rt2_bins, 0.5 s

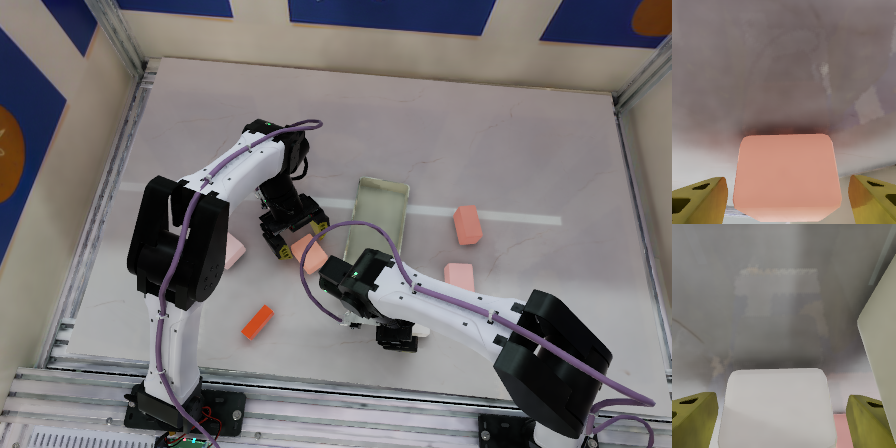R 184 -79 22, 2 -43 -90, 100 -2 4, 64. L 312 133 31, -39 -32 -87, 64 -77 0, 63. Camera 40 59 802, 38 2 -92, 8 -100 1

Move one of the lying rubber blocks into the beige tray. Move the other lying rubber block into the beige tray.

0 128 128 155 133 123 115 79 127 127 158 128 122 116 80
